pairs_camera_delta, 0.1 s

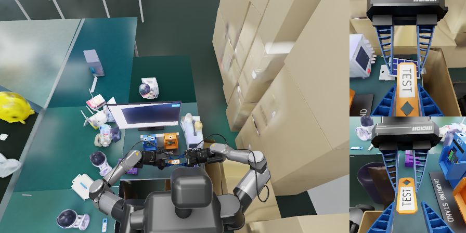R 29 305 1269, -86 30 42, -4 -85 52, 40. L -15 310 1269, 87 23 45, 5 85 -53, 30. Camera 1450, 0 -55 -83

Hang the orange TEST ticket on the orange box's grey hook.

R: position x=-1 y=+1 z=-1 rotation rx=+0.0 ry=-0.1 rz=+0.0 grip=-6 | L: position x=+0 y=+0 z=+0 grip=-3
